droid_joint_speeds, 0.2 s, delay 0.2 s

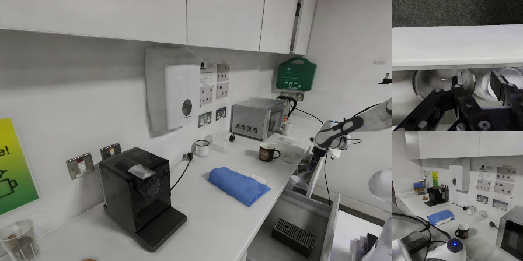R joints -95 40 37 -111 -25 145 -45, 345 -540 -79, 16 0 -99, -1 100 0, 41. Camera 230 783 594, 60 -72 -35, -76 -64 0

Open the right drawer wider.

[-0.01, 0.00, 0.00, 0.00, 0.00, 0.00, 0.00, 0.54]
